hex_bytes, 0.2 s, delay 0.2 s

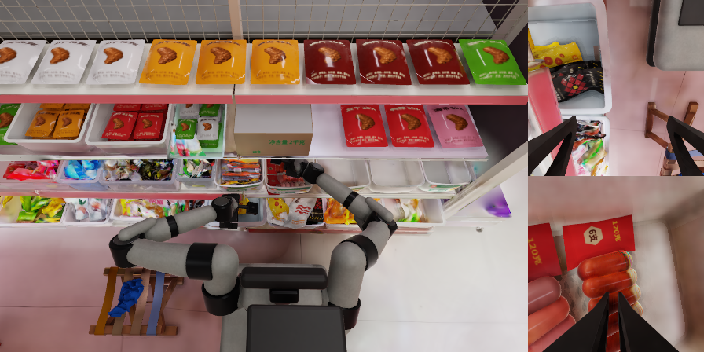R 81 1132 654, -38 83 42, 22 -36 91, 9. L -144 1119 419, 0 100 1, -2 1 -100, 89. Camera 1592, -1 88 47, 100 1 0

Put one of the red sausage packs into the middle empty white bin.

7F38A581377A8C88F9BD980080080080080080002B
